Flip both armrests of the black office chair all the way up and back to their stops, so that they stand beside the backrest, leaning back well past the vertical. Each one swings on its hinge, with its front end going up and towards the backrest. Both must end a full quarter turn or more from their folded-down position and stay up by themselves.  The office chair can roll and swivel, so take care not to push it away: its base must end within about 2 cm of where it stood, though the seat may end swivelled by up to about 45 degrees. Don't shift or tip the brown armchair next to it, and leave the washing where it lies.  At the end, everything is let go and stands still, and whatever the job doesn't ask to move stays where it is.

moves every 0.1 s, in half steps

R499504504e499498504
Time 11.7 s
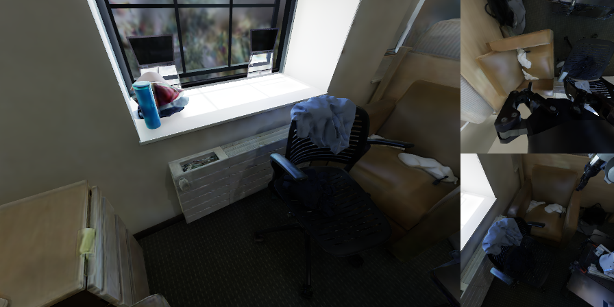C541 R737527378513594531407522470088e724460237

R496514516e497496514
R491532536504502499500e493490533
R484552560507502498500e491484555
R476576580508502497500e486480578
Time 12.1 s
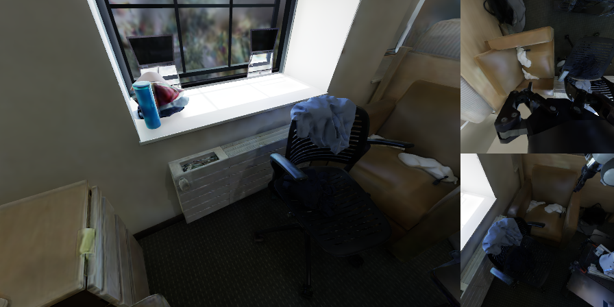C541 R736530381513594532407523470088e724459240

R470598594511504497500e483480601
R463616601511504497500e481482618
R459634603513504498500e480486633
R452648598513502501500e478494643
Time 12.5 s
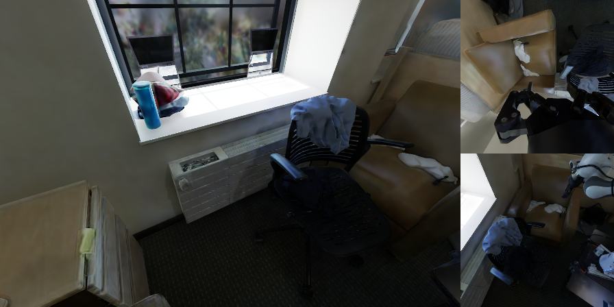C541 R729548396513592538407525472088e721457257

R443660590514500505500e478504652
R438668576513500510500e478514655
R430674561514500514500e481524654
R424672544513500518500e484534652
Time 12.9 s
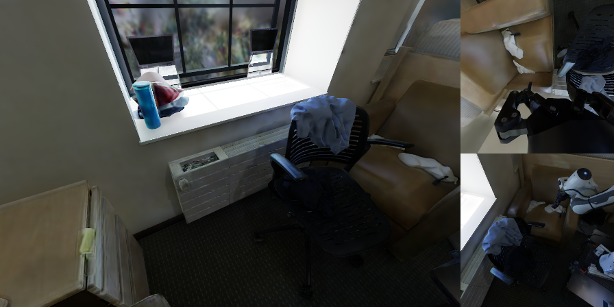C541 R719574406508590543406521472088e718458278

R421668527510500521500e487544646
R421658510510500524500e488550636
R421642498509500525500e489554623
R423626487508502527500e492556609
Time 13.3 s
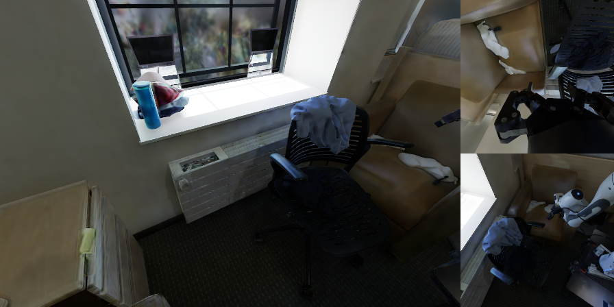C541 R707598406497588547405512472088e716465298

R432606481506502525500e496554593
R443584481506502523500e496548576
R457562484505502518500e498540557
R469538489503502514500e499528538
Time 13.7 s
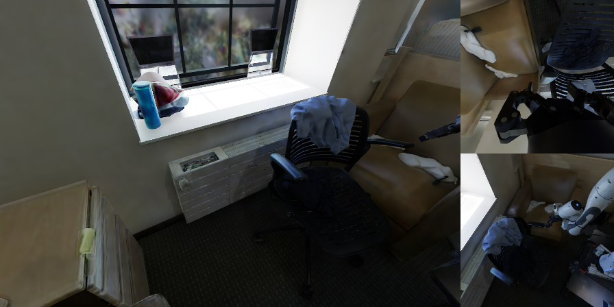C541 R700611402489587548404503473088e715472309

R480516497503502508500e502514521
R490502502503502506500
R494494506504502504500
R499492507
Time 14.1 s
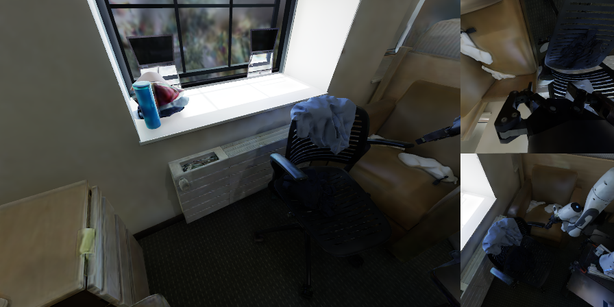C541 R697614401487587548404501473088e715473312

R500492506
R499494504
R500496503
hold
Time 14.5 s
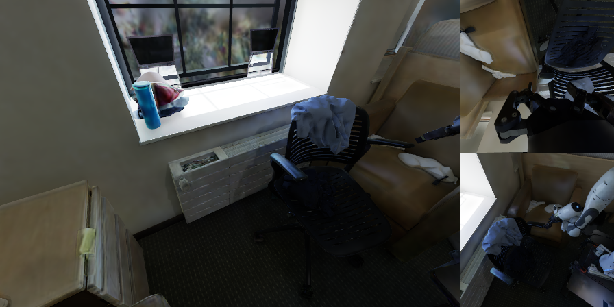C541 R697613402486586549404500474088e715473312

hold
hold
hold
hold
hold
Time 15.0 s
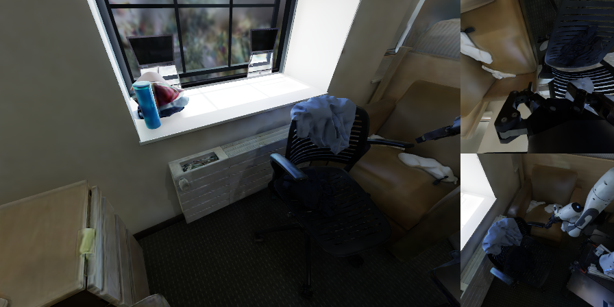C541 R697613402486586550403500474088e716474312

hold
R496526516
R492546528
R488562538
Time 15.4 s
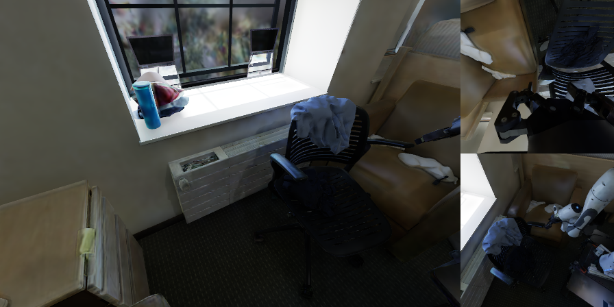C541 R697616403486586549403500474088e715475314

R487558540
R485554541
R488544538
R489536537
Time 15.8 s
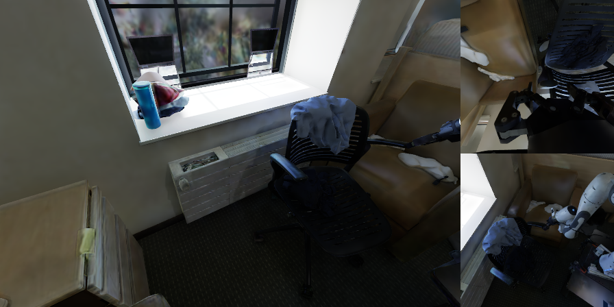C541 R696623406486586549403499474088e714482320

R492530534
R493526530
R493522527
R495520526
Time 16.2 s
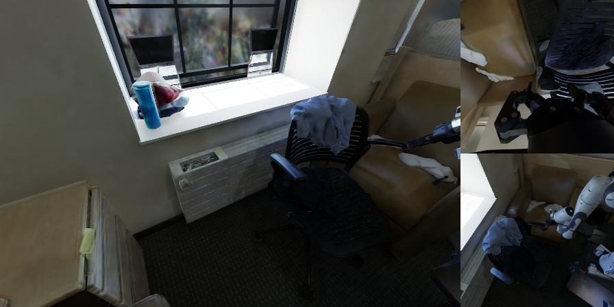C541 R695627408486586549404499474088e714485324

R495518526
R496518524
R496514521
R497508517
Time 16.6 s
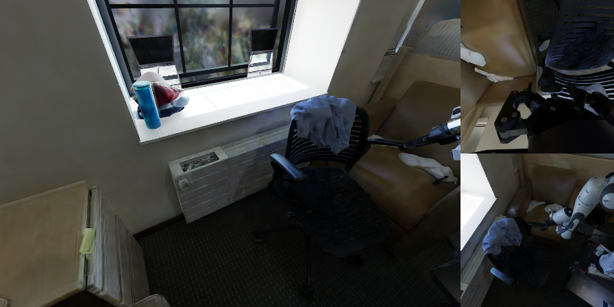C541 R695629410486586549404499474088e713487325

R497504514
R496502513
R497500511
R497500511
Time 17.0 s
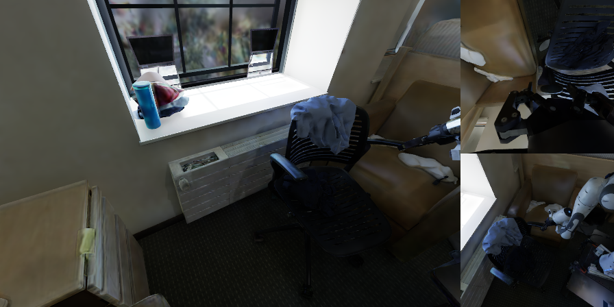C541 R695630410486586549404499474088e713488326

R499502510
R502502507
R501502504
hold
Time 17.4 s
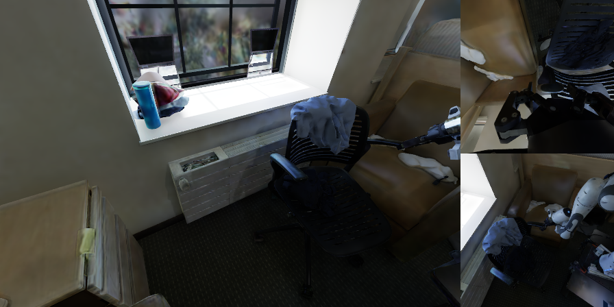C541 R694630412486586550404500473088e712488326

hold
hold
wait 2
R500500497499502501460
R500500497499502501460
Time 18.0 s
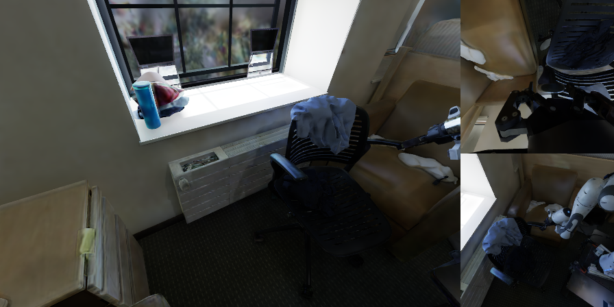C541 R695630412486586550404500473084e712488326

R500500497499502501460
R500500497499500501460
R500500497499500501460
R507500498499502499460
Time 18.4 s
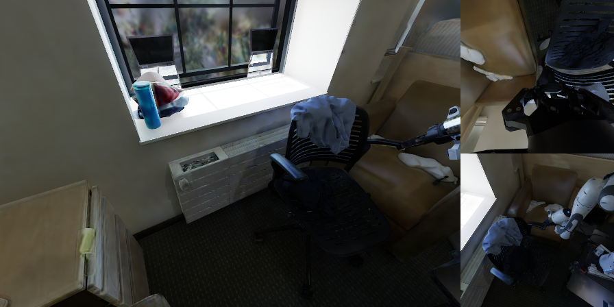C541 R694630412486586550404500473053e712488326

R507500498499500499460
R507500498499500499460
R507500498
R507500498
R507500498
R507500498
R504478510
R500458520
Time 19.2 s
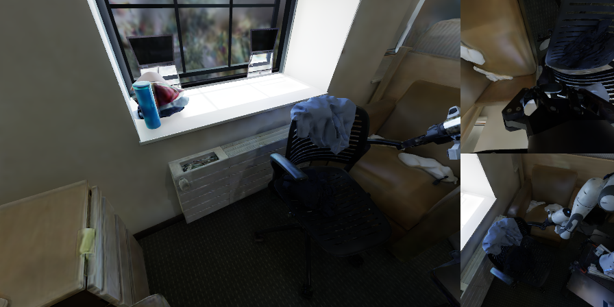C541 R694630412486586549404500473054e712488326

R494422550506500503490
R484386577516500504490
R476362608524500507490
R479386591520500505490
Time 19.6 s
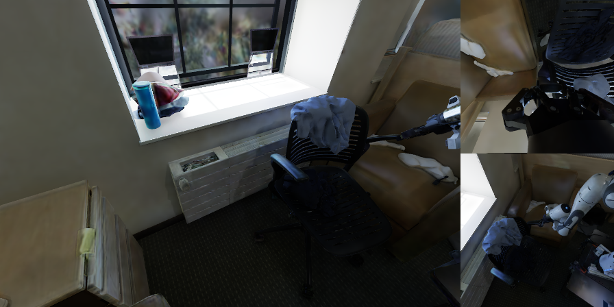C541 R692620420486584552404500474054e713485323

R475386598521500507490
R473398597521500507490
R472400601523500508490
R472410598521498507490
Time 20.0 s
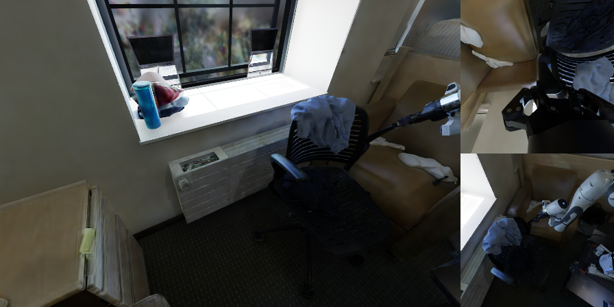C541 R690611430485581557403500474054e714484322

R472416598521498507490
R473424594523498505490
R473430594523498505490
R479438577520498505490
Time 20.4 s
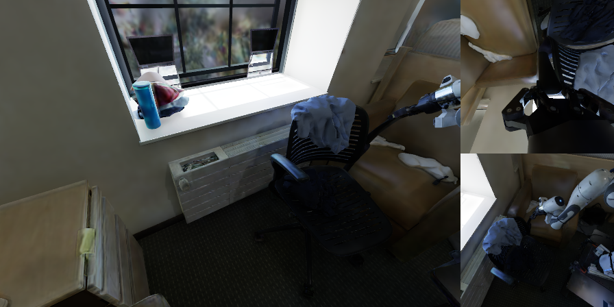C541 R688607438484578560403500475054e714485324

R479444571517498505490
R477446570516498504490
R477448570514498505490
R476450568514498505490
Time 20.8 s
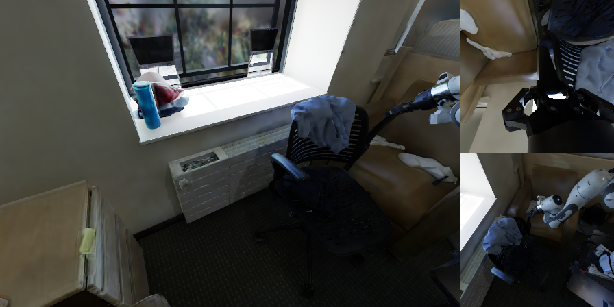C541 R687605443484578561403500475054e714487325

R478454563514498505490
R480456558513498504490
R478458557513498504490
R480458553513498504490
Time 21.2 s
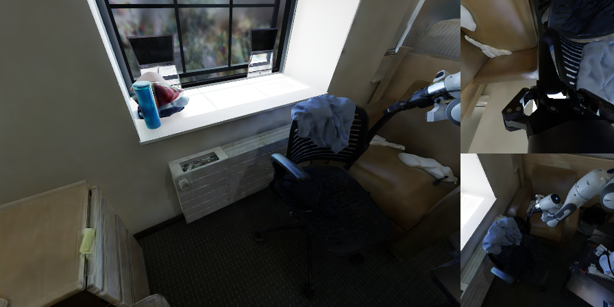C541 R686604446484577562403500475054e714488326

R480460553513498504490
R477460553511498505490
R478460548511498505490
R480462544511498505490
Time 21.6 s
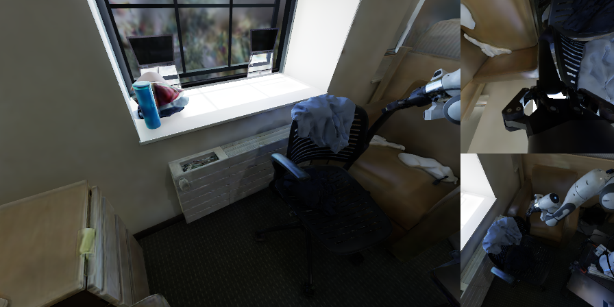C541 R686604448484577562403500475054e714489327

R479462539511498505490
R482464536511498505490
R481464534511498505490
R482464533510498504490
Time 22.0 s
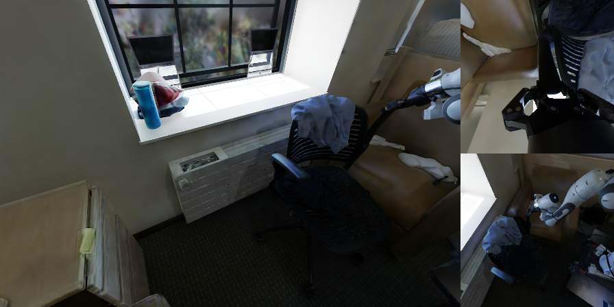C541 R685604450484577562403500475053e714489327

R482464530510496504490
R483466526510496504490
R488466519509498503490
R489468514507498501490
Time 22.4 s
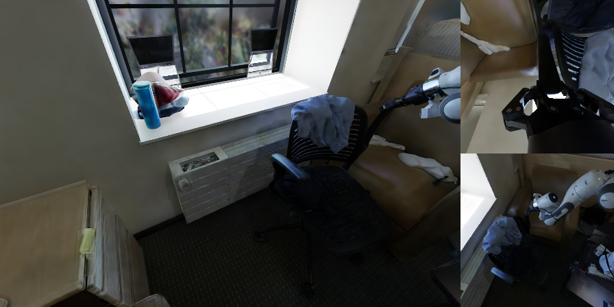C541 R684603452483576563403499475053e715491328

R492470509507498501490
R492470506507498501490
R492470506507498501490
R492470506507498501490
R492470506507498501490
R492470506507498501490
R492470506507498501490
R492470506507498501490
R492470506507498501490
R492470506507498501490
R492470506507498501490
R494476506504498499490
R497482509501498499490
R496478513
R495474517
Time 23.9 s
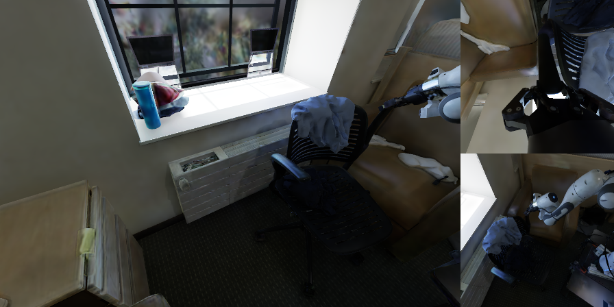C541 R684603453482576563403499474053e715491328

R493474521
R493474524
R492474526
R492476528
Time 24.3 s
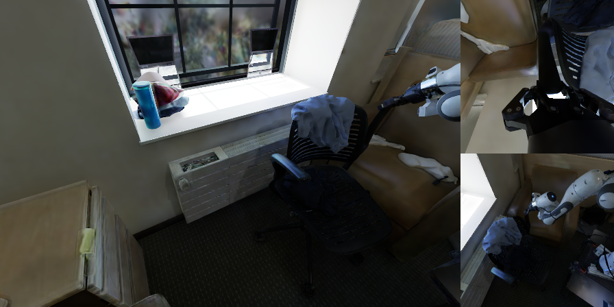C541 R684603454482576563403499474053e715492329

R491476530
R491476530
R493476524
R495478520
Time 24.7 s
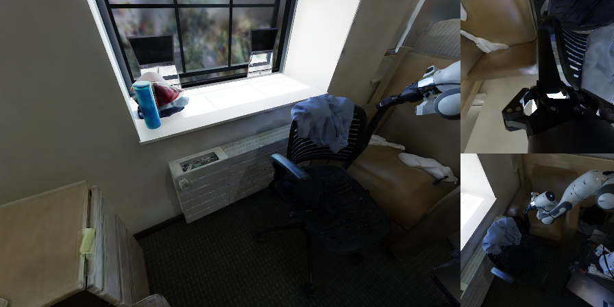C541 R683603457482576563403499474053e715493330

R496478516
R499478513
R499478510
R499478510
R499480510
R499480510
R499480510
R499480510
R499480510
R499480510
R499480510
R499480510
R499490507
R500498506
R500504503
R500510503
R500516500
R500522500
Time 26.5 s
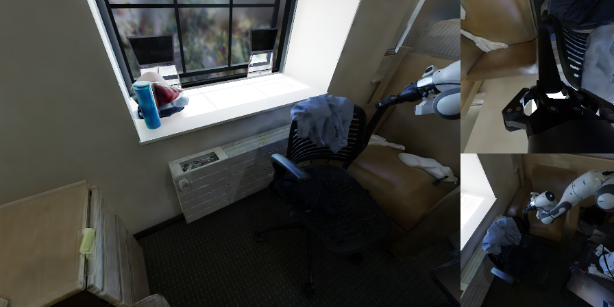C541 R682602457482575563403499474053e715494330

R500528497
R501532496
R503532494
R503532494
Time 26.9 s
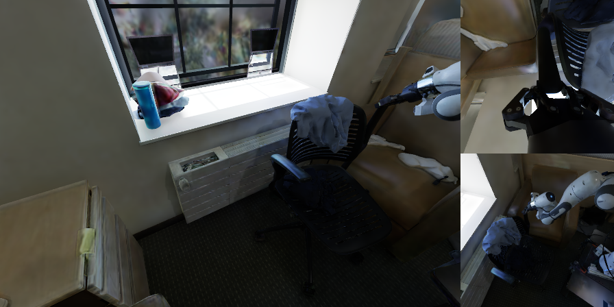C541 R682602458481574564403498474053e715494330

R504532493
R504532493
R504532493
R504532493
R504532493496500496490
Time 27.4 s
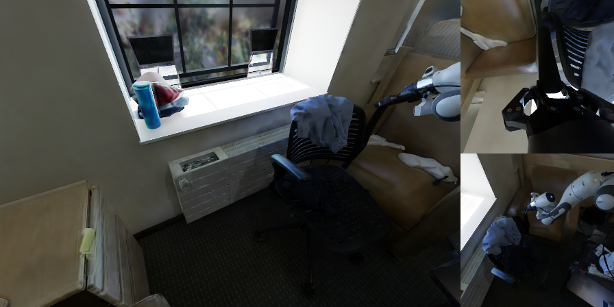C541 R682602458481574565404499473053e715494331

R506532491494500497490
R507532490494500497490
R508532489493500499490
R508532489493502499490
R508532489493502499490
R507532487493502499490
R501532499496502499490
R496532510500502500490
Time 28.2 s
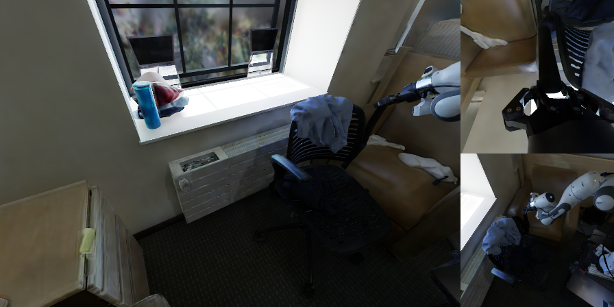C541 R681602459482573566404500473053e714495331

R495532514
R496532516
R496532513
R497532511
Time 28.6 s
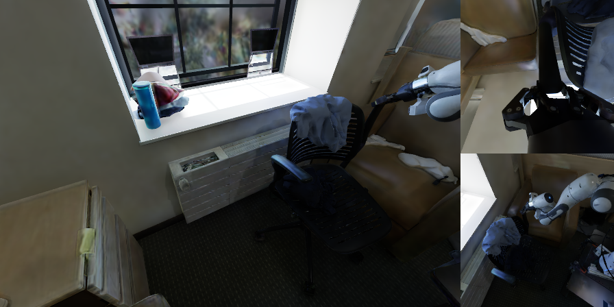C541 R680602462481572567404500473053e713497332

R499534510
R499534510494502500490
R499534510493502499490
R497536511492502500490
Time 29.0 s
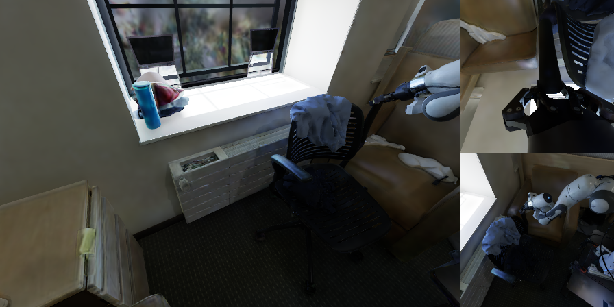C541 R679602465481570568404500473053e712500333

R496536513490502499490
R496538513490502499490
R495538514490502499490
R495540517489502500490
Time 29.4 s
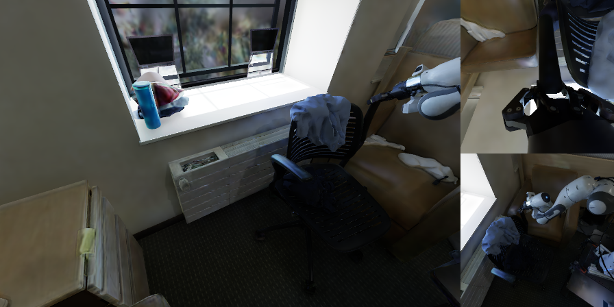C541 R678602468482570569404501473053e712502335

R493540518489502500490
R493542521489502500490
R492542523490502502490
R492544526490502502490
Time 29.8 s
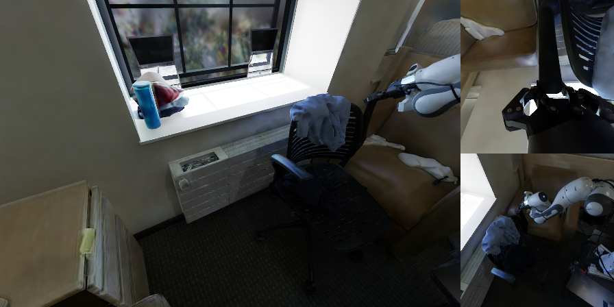C541 R677603473482570569404501473053e711506336

R491546530490502502490
R491548533490502502490
R491552536490502502490
R491554536490502502490
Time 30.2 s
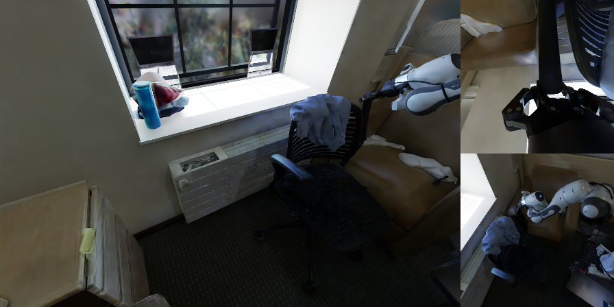C541 R675604479482570569404501473053e711512339

R491556536490502502490
R493558533490502502490
R496554524490502502490
R499554518489502500490
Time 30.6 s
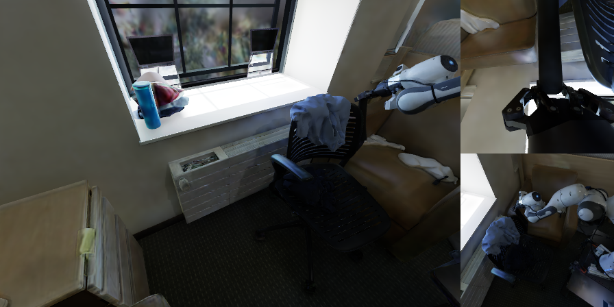C541 R672606484481570569404501473053e710520341

R502552513489502500490
R503552508489502500490
R504552507489502500490
R504550504487502502490
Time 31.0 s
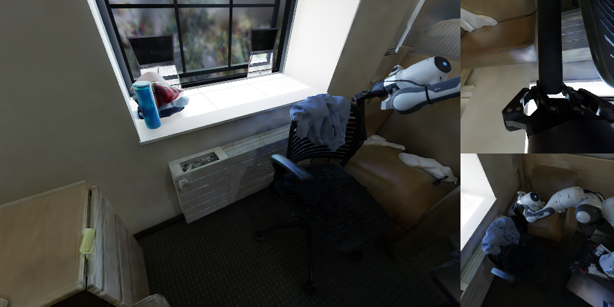C541 R671608487481570569404502472053e709525342

R506550503487502502490
R506548500487502502490
R507546496487504502490
R508544491487504502490
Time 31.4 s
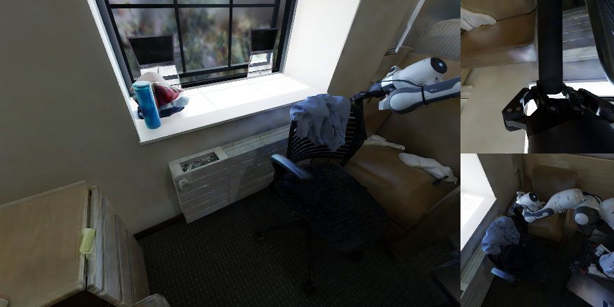C541 R671609489481570569404502472053e709529342

R511542489487504502490
R511540486487502502490
R510538484487502502490
R511538483486502500490
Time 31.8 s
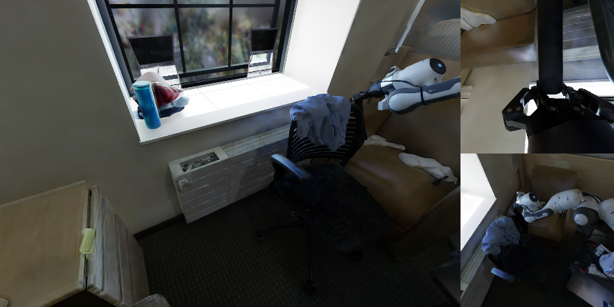C541 R671610490481570569404501473053e709530342

R511538483486502500490
R511538483486502500490
R511538483487502502490
R508536483489502500490
R508536483489502500490
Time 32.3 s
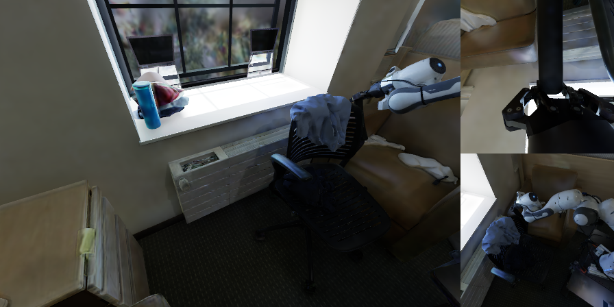C541 R671610490482570569404501473053e709530342

R508536483489502500490
R508536483489502500490
R508536483489502500490
R508536483489502500490
R508536483489502500490
R508536483489502500490
R508536483489502500490
R508536483489502500490
R504522484489502500490
R500510489489502500490
R500510483489502500490
R500510477490502502490
R500510472490502502490
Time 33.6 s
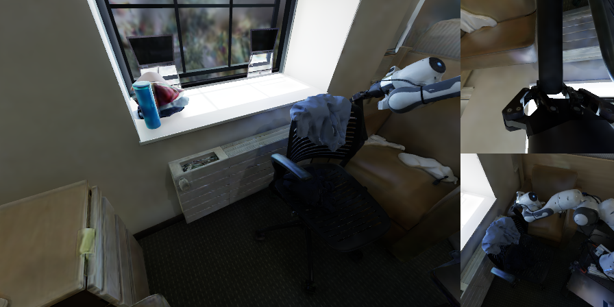C541 R671610490482571568404501473053e709530342

R499510466490504502490
R499510460490504502490
R499510455490504502490
R498510451492504500490
R496510446492504500490
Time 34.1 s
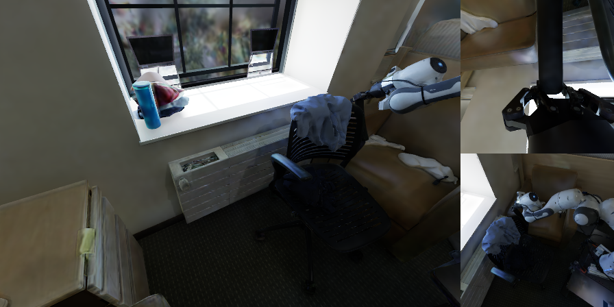C541 R672610489483571568403501474053e708529342

R495510445490504502490
R493510444490502502490
R492510442490502502490
R492510439490502502490
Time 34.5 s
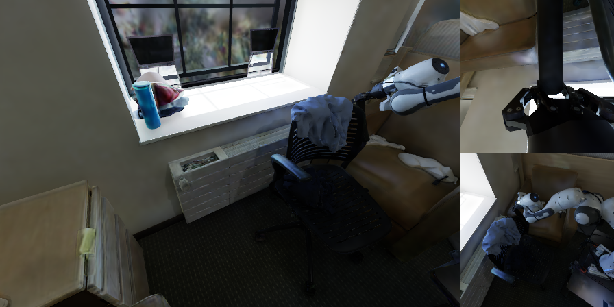C541 R672610487483571569403501475053e708525342

R492510451490502502490
R491510461490502502490
R491510472490502502490
R491510475490502502490
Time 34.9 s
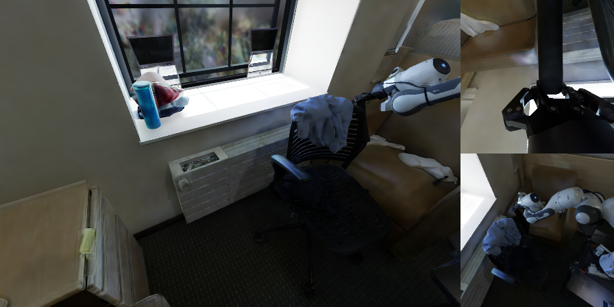C541 R672610486483571568403501475053e708524341

R491510475490502502490
R491510475490502502490
R491510475490502502490
R491510475490502502490
R491510475490502502490
R491510475493502502490
R491510478493502502490
R491510480493502502490
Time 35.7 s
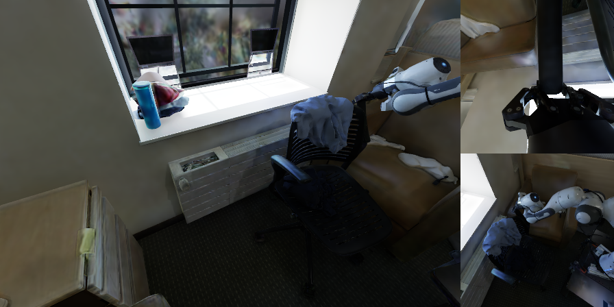C541 R672610485484572567403501475053e708523341

R493510482494502503490
R493510485
R494508486
R494508489
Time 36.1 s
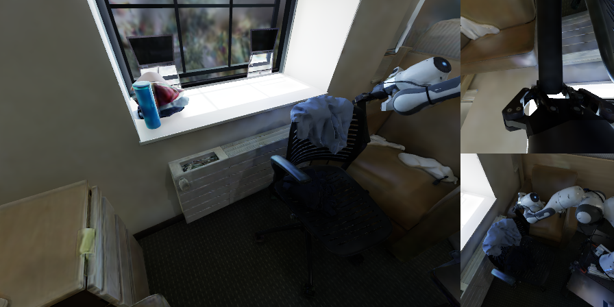C541 R672610484484573567403501475053e708522341

R496508490
R496508490
R496508490
R496508490
R496508490
R496508490
R496508490
R496508490
R496508490
R497504494499500501535
R500500500500500500535
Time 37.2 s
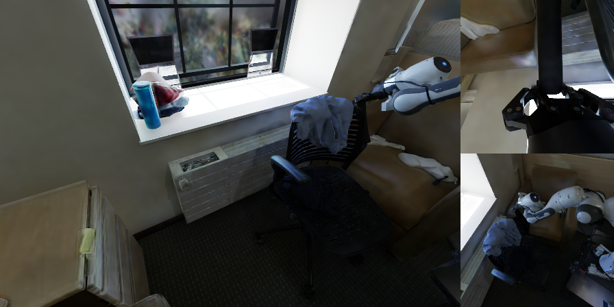C541 R672611483484573566403501475057e708521341

R503492491500500500535
R504472490503500500527
R514436474506500500517
R520406456507502501508
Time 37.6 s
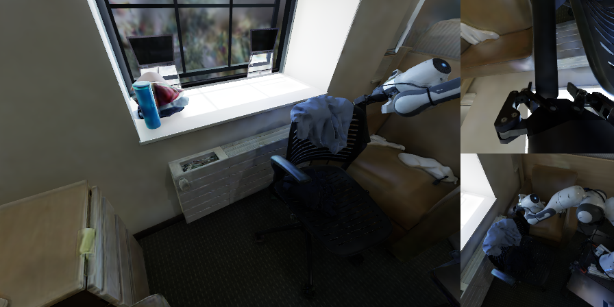C541 R671612480483575564403500475088e708518340

R519386426507500501500
R517376399
R505390388
R495406387504500499500
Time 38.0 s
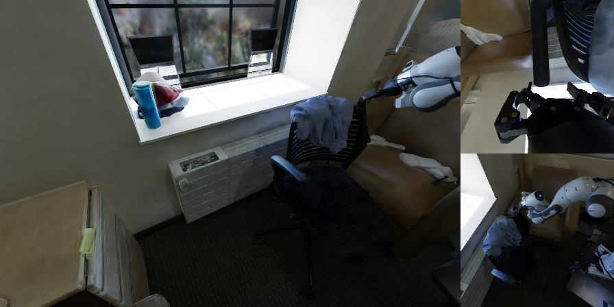C541 R671600468484575564403500475088e707500333

R488422391
R492438425
R485446432506498503500
R478450434506498503500
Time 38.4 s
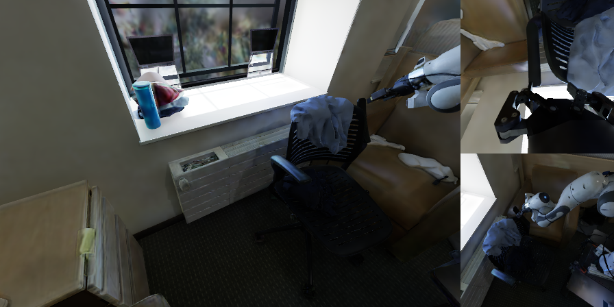C541 R669595453485577562403501475088e704488325

R471450430509498503500
R472452451509498503500
R464454448509498503500
R460456447509498503500
